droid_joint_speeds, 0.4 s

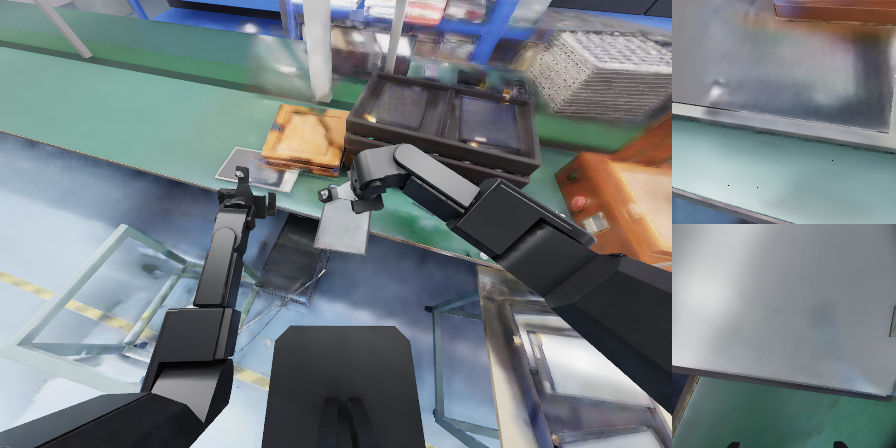R joints -43 16 56 -85 -29 49 87, 547 -38 120, 27 1 -96, 95 17 27, 29. L joints 6 -8 1 87 -1 -1 -34, 610 272 76, 85 9 -51, 2 -99 -16, 99. Torso joints 40. Base. Camera 217 24 581, 50 1 -87, 0 -100 0

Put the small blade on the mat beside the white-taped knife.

[0.00, 0.00, 0.00, 0.00, 0.00, 0.00, 0.00, 0.70, 0.00, 0.00, 0.00, 0.00, 0.00, 0.00, 0.00, 0.01, 0.000, 0.048, -0.005, 0.014]
